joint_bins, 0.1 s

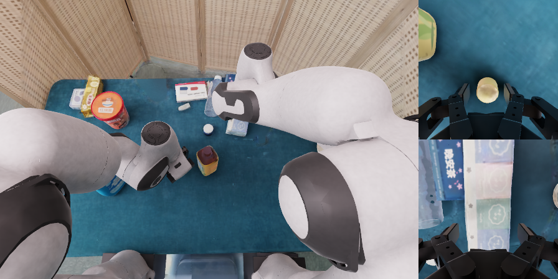R joints 16 23 -4 -122 2 145 -22, 566 -128 80, 1 -1 -100, -21 -98 1, 85. L joints 0 12 -16 -158 17 169 61, 360 121 18, 0 0 -100, -66 75 0, 51. Camera 147 -11 849, 37 0 -93, 2 -100 1

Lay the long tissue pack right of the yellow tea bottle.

128 132 128 129 128 131 128 254 134 120 119 126 117 122 136 153
